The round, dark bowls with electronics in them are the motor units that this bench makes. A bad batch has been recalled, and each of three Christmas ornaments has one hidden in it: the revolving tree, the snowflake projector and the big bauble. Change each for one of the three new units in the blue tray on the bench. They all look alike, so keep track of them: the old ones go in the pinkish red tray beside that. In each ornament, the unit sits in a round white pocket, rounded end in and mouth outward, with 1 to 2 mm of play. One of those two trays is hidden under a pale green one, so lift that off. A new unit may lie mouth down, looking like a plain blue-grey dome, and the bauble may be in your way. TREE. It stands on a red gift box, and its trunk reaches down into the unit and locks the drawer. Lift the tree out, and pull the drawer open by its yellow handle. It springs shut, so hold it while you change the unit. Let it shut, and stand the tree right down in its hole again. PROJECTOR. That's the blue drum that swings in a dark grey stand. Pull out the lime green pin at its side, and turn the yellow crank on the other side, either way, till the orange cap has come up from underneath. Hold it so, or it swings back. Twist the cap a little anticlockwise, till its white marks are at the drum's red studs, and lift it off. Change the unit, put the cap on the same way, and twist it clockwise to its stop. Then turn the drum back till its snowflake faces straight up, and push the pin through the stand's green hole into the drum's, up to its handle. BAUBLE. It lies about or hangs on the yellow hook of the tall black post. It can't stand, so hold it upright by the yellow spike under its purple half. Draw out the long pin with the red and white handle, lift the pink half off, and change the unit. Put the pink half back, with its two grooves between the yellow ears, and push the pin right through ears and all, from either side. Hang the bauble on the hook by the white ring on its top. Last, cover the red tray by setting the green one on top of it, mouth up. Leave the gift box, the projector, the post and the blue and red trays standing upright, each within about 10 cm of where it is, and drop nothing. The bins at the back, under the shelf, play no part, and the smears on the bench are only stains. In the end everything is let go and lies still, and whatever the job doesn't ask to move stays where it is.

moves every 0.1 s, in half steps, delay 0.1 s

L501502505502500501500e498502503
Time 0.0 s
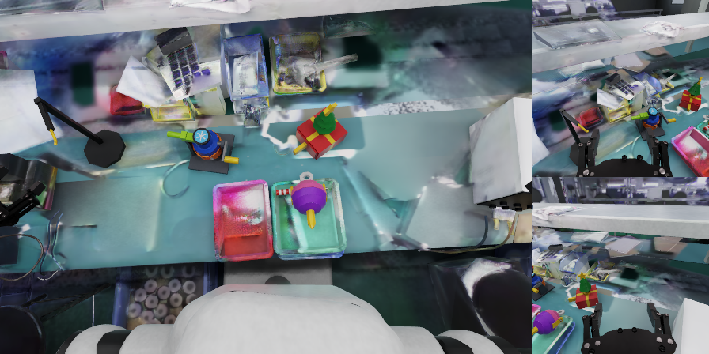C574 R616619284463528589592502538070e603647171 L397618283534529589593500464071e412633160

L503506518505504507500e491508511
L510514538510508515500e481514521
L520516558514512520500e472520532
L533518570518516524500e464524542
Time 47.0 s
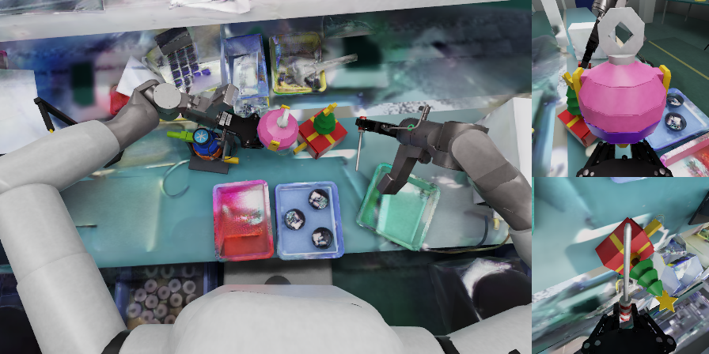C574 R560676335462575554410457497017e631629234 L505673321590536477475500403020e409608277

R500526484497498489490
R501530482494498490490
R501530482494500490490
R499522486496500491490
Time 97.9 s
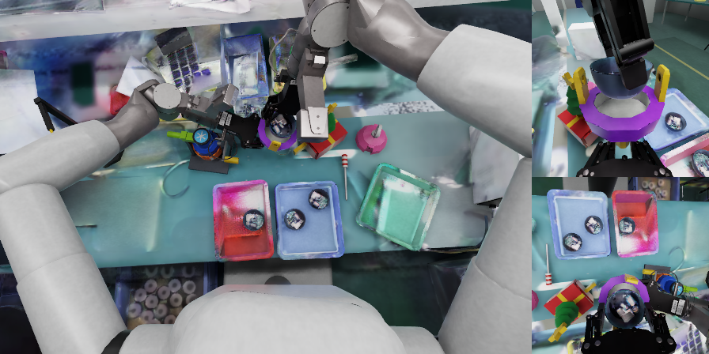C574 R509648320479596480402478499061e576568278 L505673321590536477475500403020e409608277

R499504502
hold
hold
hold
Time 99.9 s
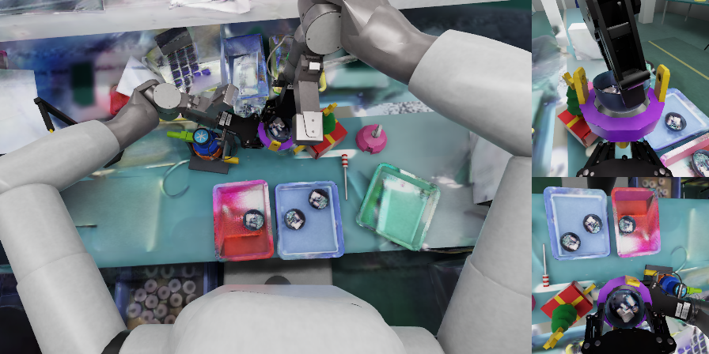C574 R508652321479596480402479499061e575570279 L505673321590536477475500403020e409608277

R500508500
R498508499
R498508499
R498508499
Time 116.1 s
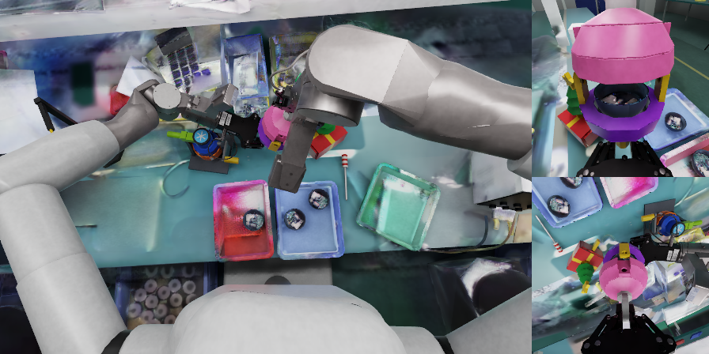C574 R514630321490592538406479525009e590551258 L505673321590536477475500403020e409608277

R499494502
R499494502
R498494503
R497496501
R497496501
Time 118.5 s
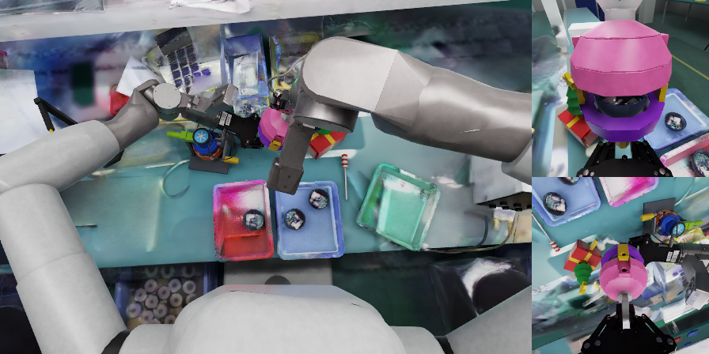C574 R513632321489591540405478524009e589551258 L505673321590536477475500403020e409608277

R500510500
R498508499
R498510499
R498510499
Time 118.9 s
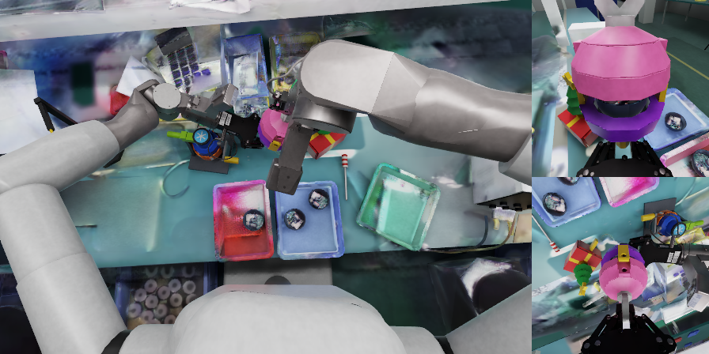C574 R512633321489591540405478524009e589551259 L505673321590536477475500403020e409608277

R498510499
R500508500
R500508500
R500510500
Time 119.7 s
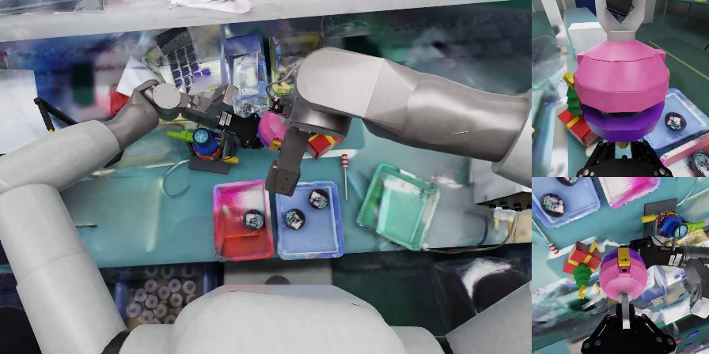C574 R512636321489591540405478524009e588552260 L505673321590536477475500403020e409608277

R500510500
R498510499
R498510499498502499492
R500510500
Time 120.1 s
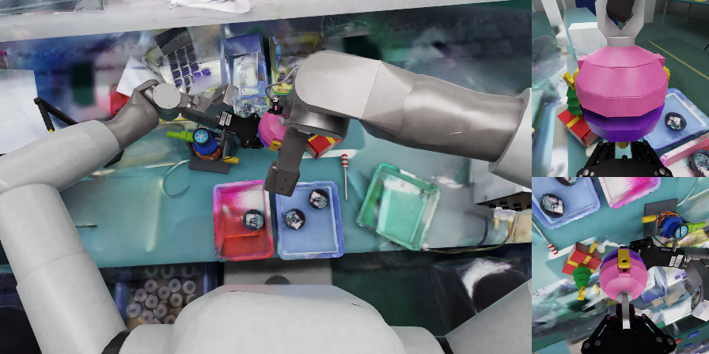C574 R512637321489591540405478524009e588552260 L505673321590536477475500403020e409608277

R500510500
R500508500
R500508500
R500510500
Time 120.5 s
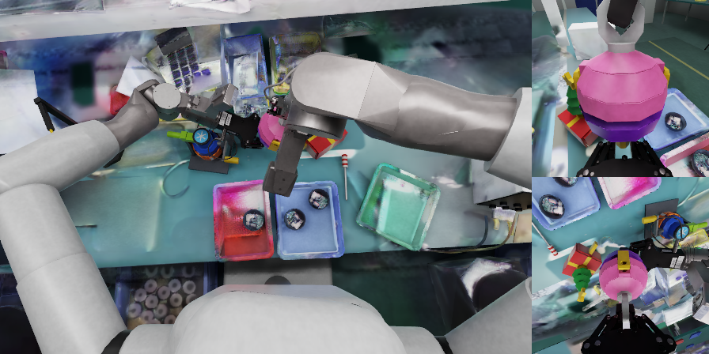C574 R511638321490591540405479525009e587552261 L505673321590536477475500403020e409608277

R500512500
R500510500
R500510500
R500510500
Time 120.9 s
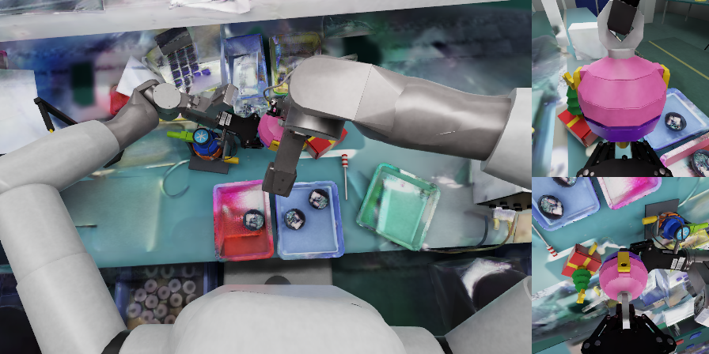C574 R511639321490591540405479525009e586553261 L505673321590536477475500403020e409608277

R500510500
R500508500
R501506498
R501504498
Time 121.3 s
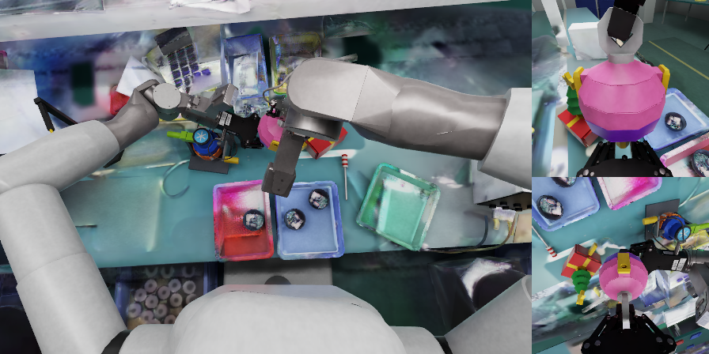C574 R511640321490591540406479525009e586553262 L505673321590536477475500403020e409608277

R501504498
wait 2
R500502500500500500526
R500502500500500500526
R500502500500500500521
R501500498500500500505
hold
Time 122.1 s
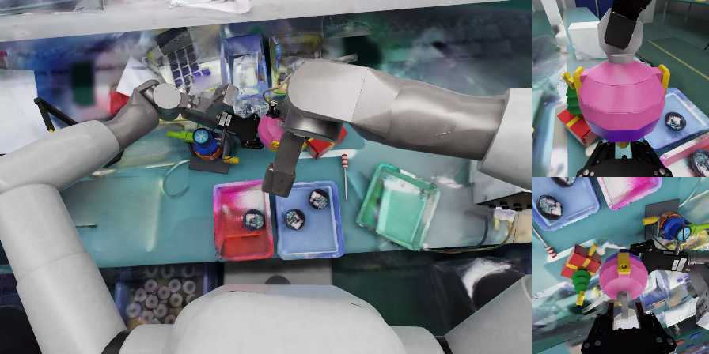C574 R511641321490591540406479525033e586553262 L505673321590536477475500403020e409608277

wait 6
R505480499
R510458499
R515422502
R521398503
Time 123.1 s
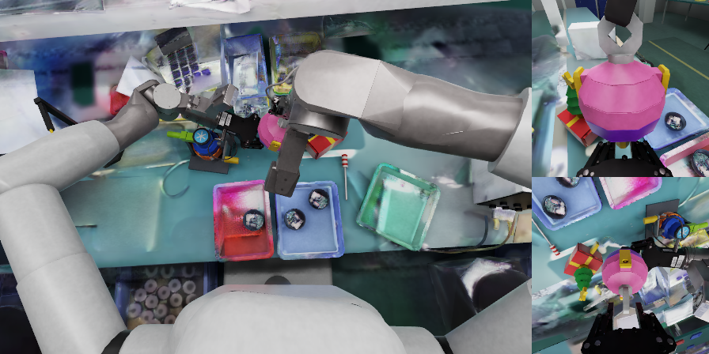C574 R513635321490592539405479525034e588552260 L505673321590536477475500403020e409608277

R539392509501496498500
R555402509500492496500
R571414509499492495500
R578422509499492495500
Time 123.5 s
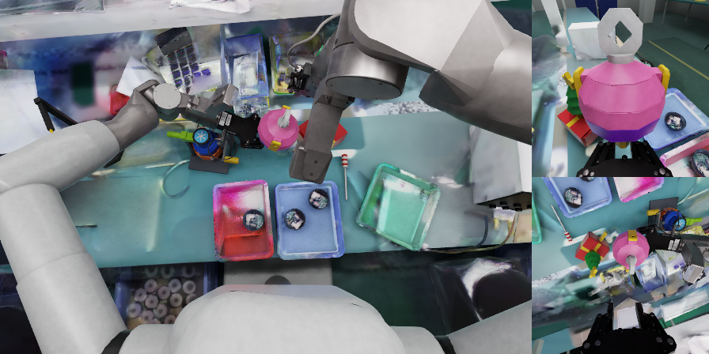C574 R522616321492592537404483521034e595550252 L505673321590536477475500403020e409608277

R585426510499492495500
R586428508499492495500e524492458
R551456509e508488470
R519482507
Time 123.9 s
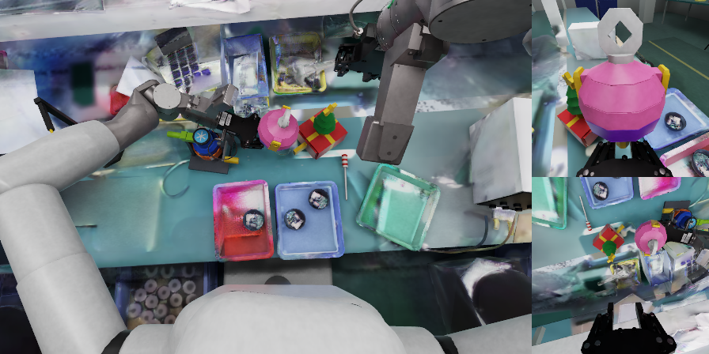C574 R538603322493593535402487514034e601550247 L505673321590536477475500403020e409608277

hold
hold
hold
R502508504e501502503
R508526514499502497500e502508513
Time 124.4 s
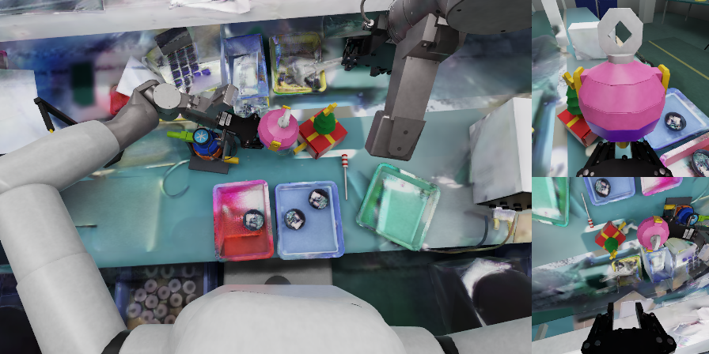C574 R539601323494593536402487515034e601549245 L505673321590536477475500403020e409608277

R517552526498504496500e506520526
R524582535496504495500e512532539
R530608540494504494500e517542547
R534630541494504494500e518552552
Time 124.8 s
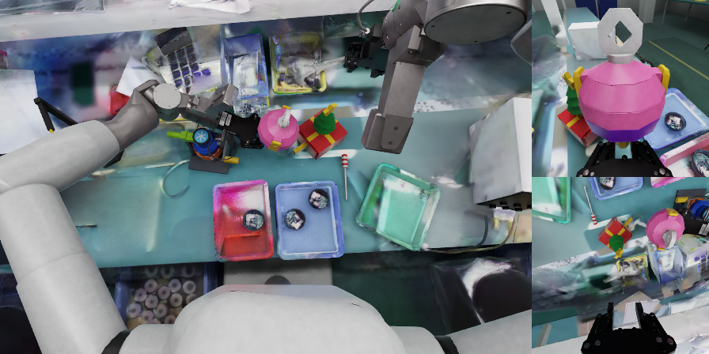C574 R543613329497593536402491517034e603554251 L505673321590536477475500403020e409608277

R539650537492504493500e520562553
R538664527492500493500e522572554
R537676517492498493500e522580550
R534680501492496493500e523584544
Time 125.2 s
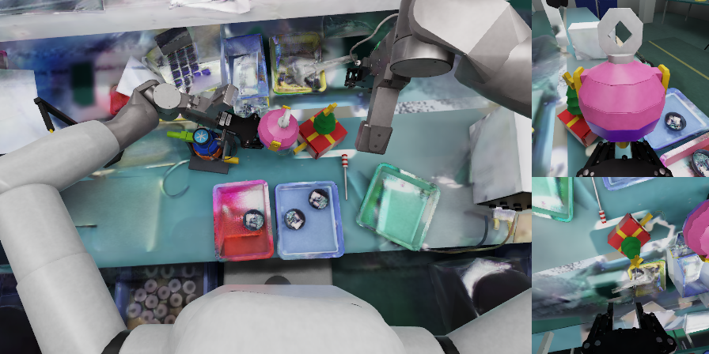C574 R551641338503594535402496519034e607566261 L505673321590536477475500403020e409608277

R530682488492492493500e523586536
R523676472493490496500e522586529
R519666460495488497500e521584519
R512652451494486499500e518580513
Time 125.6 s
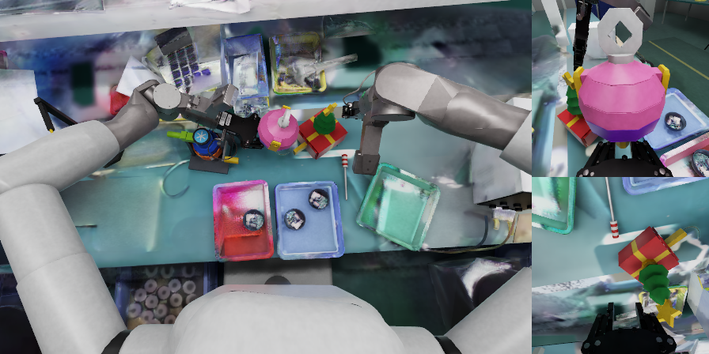C574 R557675337505594534401501512034e611583267 L505673321590536477475500403020e409608277

R507636444493488500500e517572507
R504616445495488501500e515562502
R500592449495490501500e512552500
R499568458495492501500e508538498
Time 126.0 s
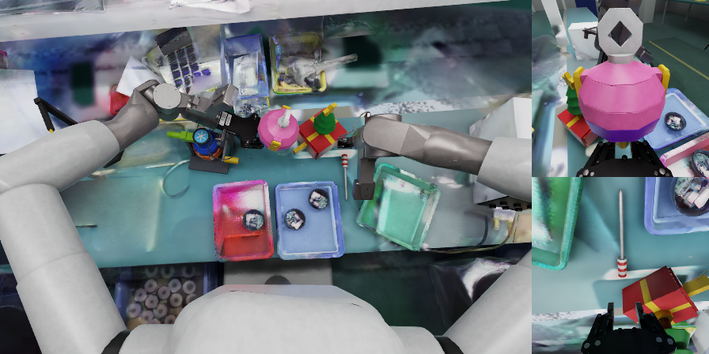C574 R558700328502595532400501503034e614595269 L505673321590536477475500403020e409608277

R497540473497494501500e505522499
R500516488e503510499
R499506497
hold
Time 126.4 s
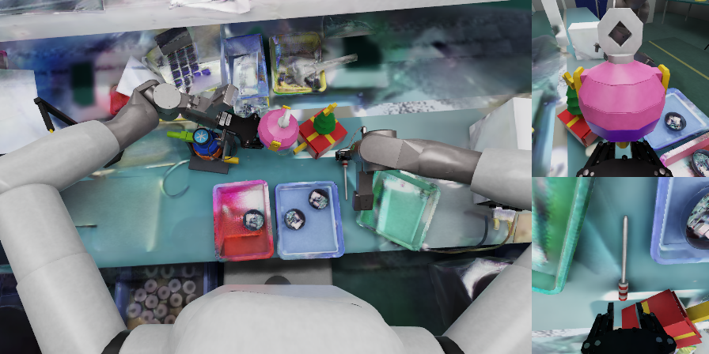C574 R558707324501595531400501500034e615600268 L505673321590536477475500403020e409608277

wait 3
R502506501500502500500
R503512502
R503516502500504500500
R502512501
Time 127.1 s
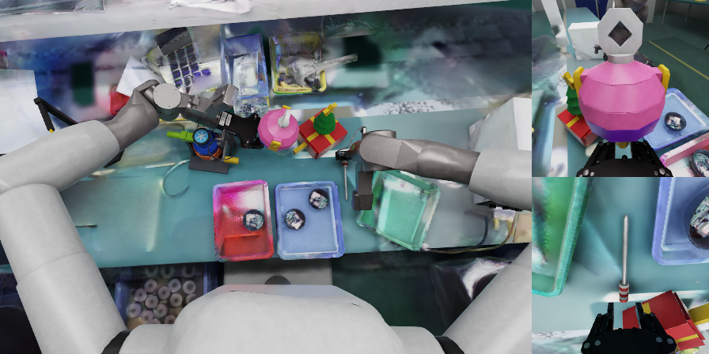C574 R558708324501595531400501500034e615601269 L505673321590536477475500403020e409608277

R501512498e504518498
R501512498e505520496
R502514497
R501512498
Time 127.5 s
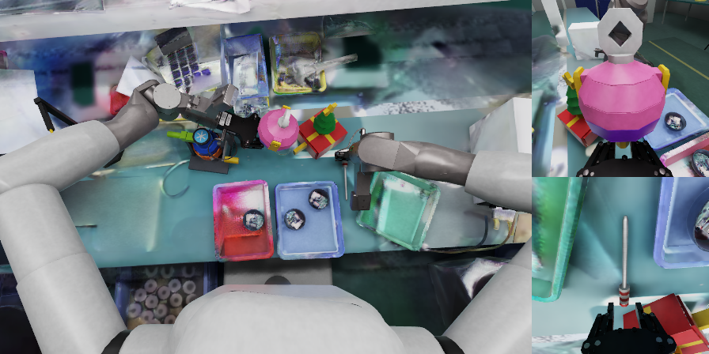C574 R558710324501595531400501502034e615603269 L505673321590536477475500403020e409608277

R500510500
R500508500
R500508500
R501508498
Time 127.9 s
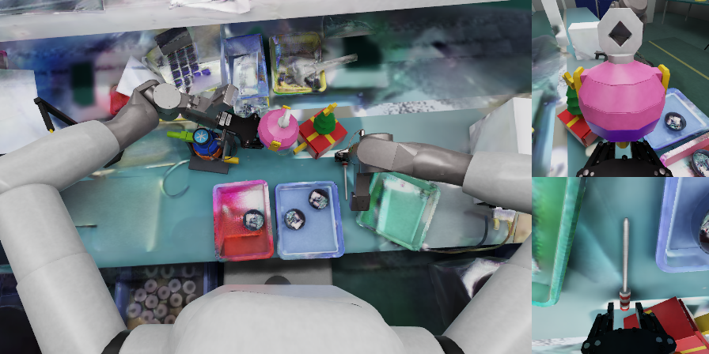C574 R558712324501595531400501502034e615605269 L505673321590536477475500403020e409608277

R501510498
R501510498
R501508498
R501508498
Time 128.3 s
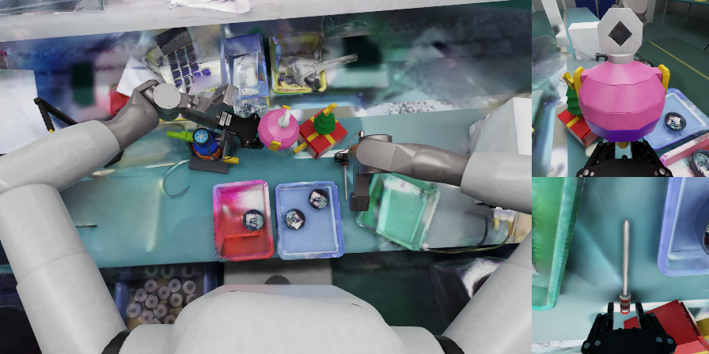C574 R558714324501595531400501502034e615605269 L505673321590536477475500403020e409608277

R500508500
R500510500
R501508498e502512497
R501506498e505512496
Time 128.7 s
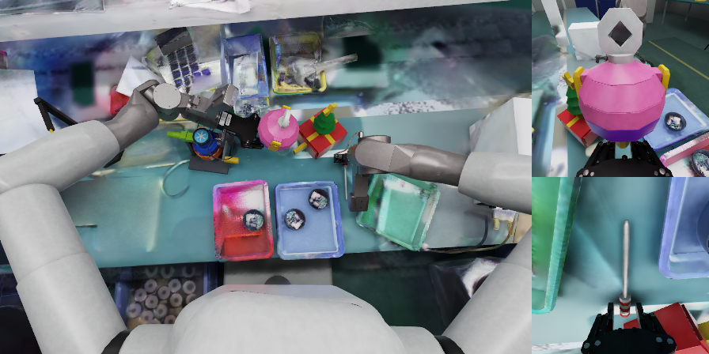C574 R558715324501595531400501502034e614606270 L505673321590536477475500403020e409608277

R501504498499500502467
R503502499500500500467
R503502499500500500479
R500500500500500500486
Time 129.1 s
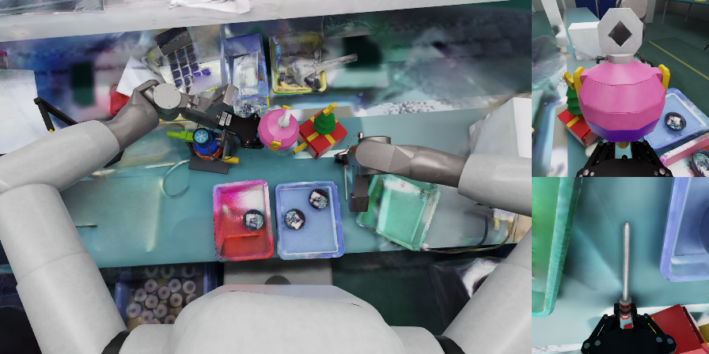C574 R558716324501595531400500502015e615607269 L505673321590536477475500403020e409608277

R500500500500500500486
R501500498500500500486
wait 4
R500480500
R500460500
R499432509505500515490
R502418513509500528490
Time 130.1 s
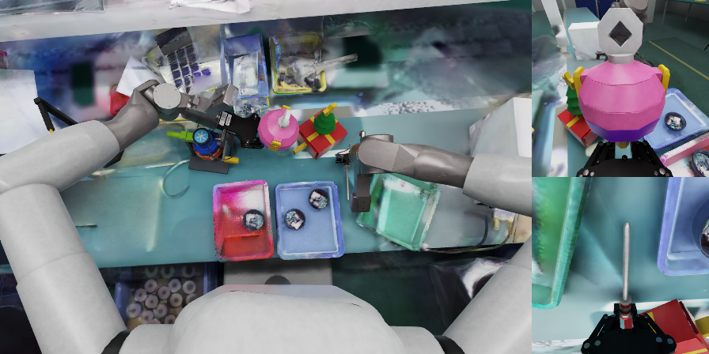C574 R558711323499595531400499501016e617605266 L505673321590536477475500403020e409608277

R510414519510502534490
R507416525509502536490
R504416533510502538490
R502416536510504538490
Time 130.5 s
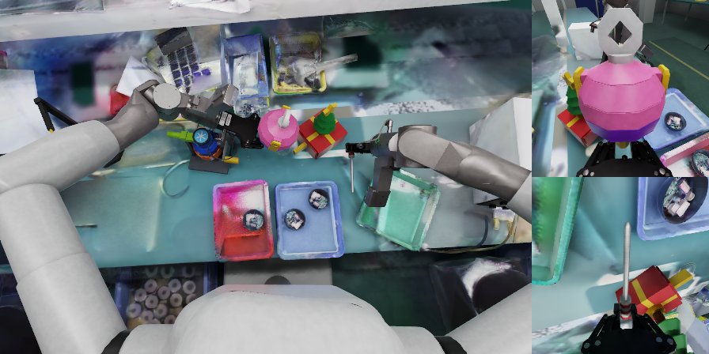C574 R558695326476590536403474500016e627602253 L505673321590536477475500403020e409608277

R499418541509506536490
R492420546507504536490
R485422554506504538490
R482422559506506538490
